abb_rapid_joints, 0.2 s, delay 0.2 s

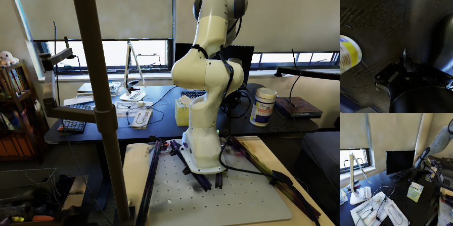R joints -21 33 -11 -130 21 163 -17, 425 -295 19, 0 -1 -100, 52 85 -1, 28. Camera -666 205 628, 87 -9 -48, -11 -99 0
MoveAbsJ [-20.6,33.4,-11.2,-130.2,20.9,162.6,-17.1], vmax, fine, tool0;
g_MoveTo 27.8;

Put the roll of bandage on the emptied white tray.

MoveAbsJ [-11.1,17.3,-17.5,-138.0,12.3,154.5,-8.4], vmax, fine, tool0;
g_MoveTo 27.9;
